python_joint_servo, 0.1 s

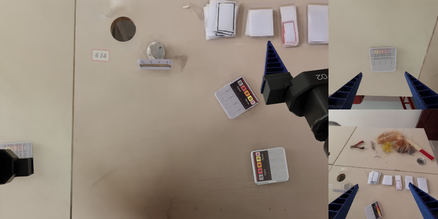R joints -11 -7 -6 -139 -14 86 -92, 442 -212 246, 82 13 -56, 15 -99 -2, 103. L joints -27 69 -44 -119 59 79 33, 251 278 60, 1 1 -100, 6 -100 -1, 88. Camera 320 -14 721, 6 -1 -100, 1 -100 1
right.servo_j([-0.193, -0.120, -0.108, -2.419, -0.248, 1.508, -1.598])
right.gripper.move(0.103)
left.servo_j([-0.463, 1.196, -0.766, -2.084, 1.031, 1.383, 0.581])
left.gripper.move(0.088)

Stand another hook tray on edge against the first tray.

left.servo_j([-0.459, 1.140, -0.812, -2.040, 0.963, 1.387, 0.563])
